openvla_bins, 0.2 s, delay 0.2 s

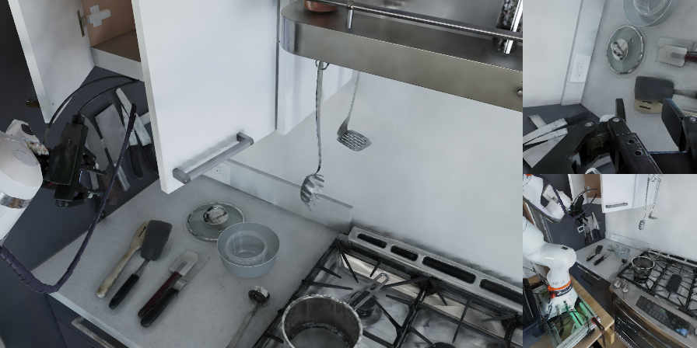R -354 18 1074, 44 20 87, -15 98 -15, 40. Camera 1048, 0 -80 -60

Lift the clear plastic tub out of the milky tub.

139 134 140 119 132 120 116
